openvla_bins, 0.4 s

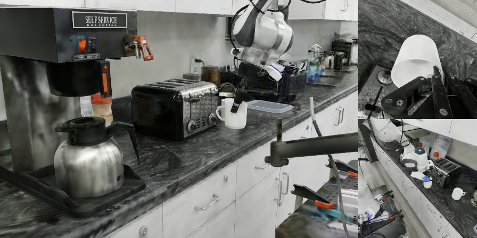R 195 -35 1223, -30 90 31, -20 26 -95, 8. Camera 405, 0 -97 -26

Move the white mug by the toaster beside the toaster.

64 144 78 128 128 128 0
